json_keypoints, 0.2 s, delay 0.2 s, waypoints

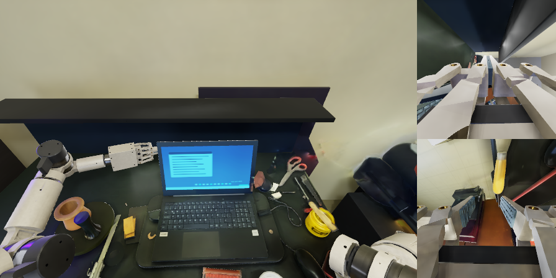R 213 -357 90, -20 -45 -87, 97 -24 -9, 44. L 695 159 221, 42 -90 -12, 0 -13 99, 0. Base. Camera 168 -1 676, 79 -2 -61, -2 -100 0
{"right": {"points": [236.6, -302.3, 194.7, 182.1, -349.0, 93.4, 243.9, -364.3, 87.4]}, "left": {"points": [644.9, 267.4, 235.3, 695.1, 158.1, 231.0, 695.1, 160.7, 211.2]}, "base": [0.0, 0.0, 0.000]}

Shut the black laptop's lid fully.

{"right": {"points": [236.5, -302.7, 194.6, 181.7, -349.0, 93.2, 243.6, -364.6, 87.1]}, "left": {"points": [629.8, 269.1, 246.4, 674.5, 157.7, 235.9, 675.6, 161.8, 216.4]}}
